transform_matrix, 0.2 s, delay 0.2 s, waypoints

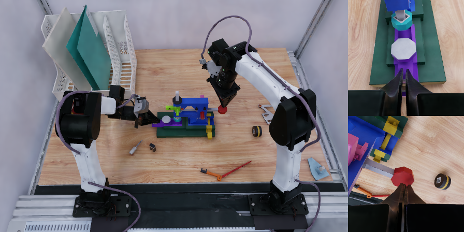R 335 -133 154, 14 7 -99, 49 -87 0, 0. L 328 121 49, 0 -97 -23, -99 3 -11, 0. Camera -200 51 920, 53 0 -85, -1 -100 -1
right matrix: 0.863 0.486 0.136 0.335 0.481 -0.874 0.072 -0.133 0.154 0.003 -0.988 0.154; gripper: 0.000
left matrix: -0.113 -0.994 -0.005 0.328 -0.223 0.030 -0.974 0.121 0.968 -0.109 -0.225 0.049; gripper: 0.000

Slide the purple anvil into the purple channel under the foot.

right matrix: 0.865 0.487 0.122 0.332 0.482 -0.874 0.070 -0.134 0.140 -0.001 -0.990 0.132
left matrix: -0.115 -0.993 -0.011 0.329 -0.221 0.037 -0.975 0.121 0.969 -0.110 -0.223 0.049
